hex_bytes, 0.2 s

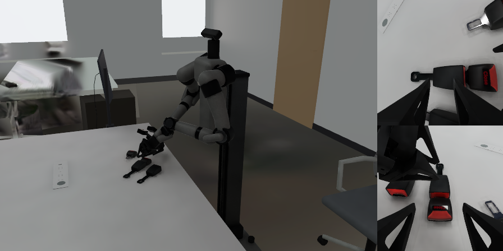R -223 759 1659, -42 40 -82, -89 0 46, 75. L -251 745 1581, -67 74 2, 43 37 83, 36. Base. Camera 821, 0 34 94, 100 0 0

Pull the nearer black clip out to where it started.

7FC80F7FE7F17FD80026A800800800800800800997800800800
